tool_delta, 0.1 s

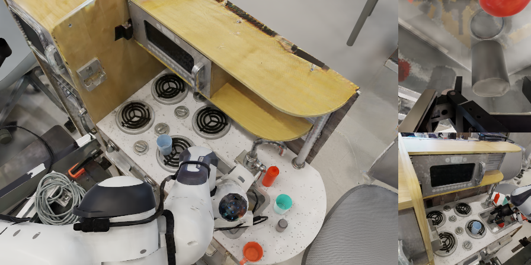R 66 1164 451, -4 86 50, -100 -1 -7, 74. Camera 1149, 0 88 48, 100 0 0

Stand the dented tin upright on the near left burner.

R505497507500503499499
